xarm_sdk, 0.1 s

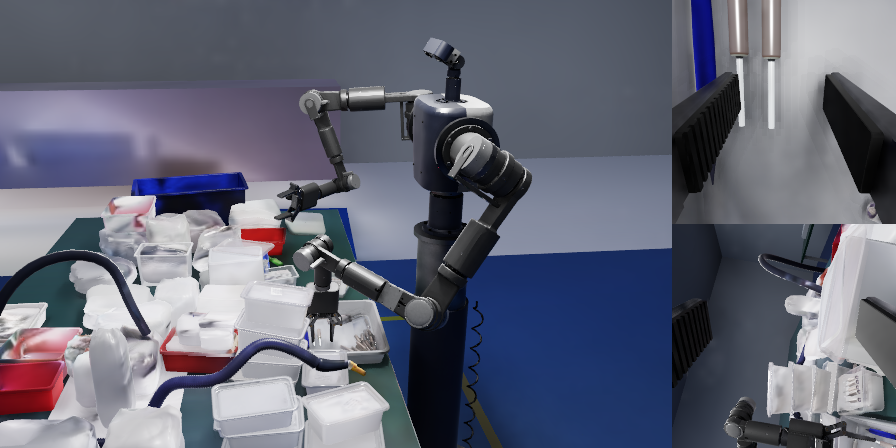R 504 -247 286, 68 74 1, 14 -12 -98, 74. L 392 162 22, -1 -26 -97, -100 2 0, 46. Camera 523 1775 962, -10 -93 -34, -99 11 0
right.set_servo_cartesian([504.3, -246.7, 285.7, -89.4, -10.6, -42.8])
right.set_gripper_position(838)
left.set_servo_cartesian([392.1, 162.4, 22.3, 179.9, -14.9, -90.9])
left.set_gripper_position(523)

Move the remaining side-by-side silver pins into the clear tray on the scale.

right.set_servo_cartesian([506.5, -247.9, 287.0, -89.5, -10.5, -42.6])
right.set_gripper_position(849)
left.set_servo_cartesian([393.5, 161.5, 23.6, 180.1, -14.9, -90.8])
left.set_gripper_position(543)
